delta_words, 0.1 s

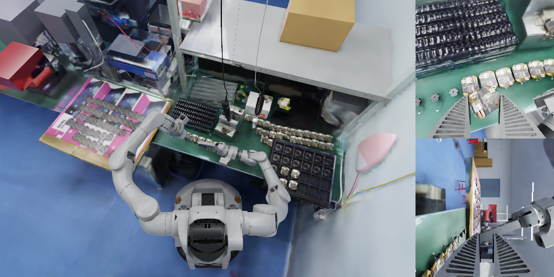R -53 1290 625, -95 1 30, -1 -100 0, 24. L -144 1296 689, 23 94 27, 82 -4 -56, 56. Camera 1406, 0 89 46, 100 1 0

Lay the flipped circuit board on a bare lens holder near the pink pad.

R tipaway 0 open 1 L down 9 away 6 tipnear 1 ccw 8 tipleft 2 close 5
